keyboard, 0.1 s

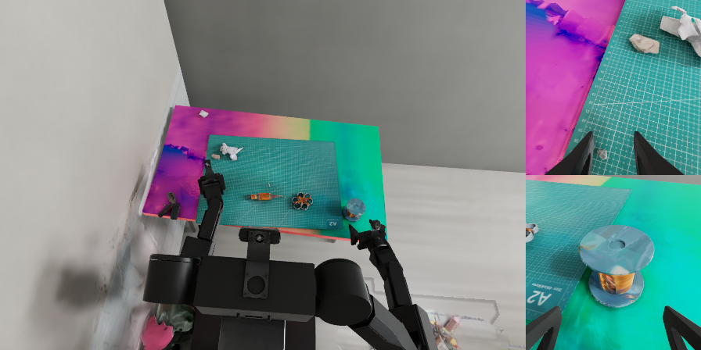R 410 1177 475, -23 38 90, 97 1 24, 84. L -195 1192 686, -18 67 72, 97 0 25, 33. Camera 1228, 2 86 51, 100 -2 0

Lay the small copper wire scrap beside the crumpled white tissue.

L> a1 f2 s2 x1
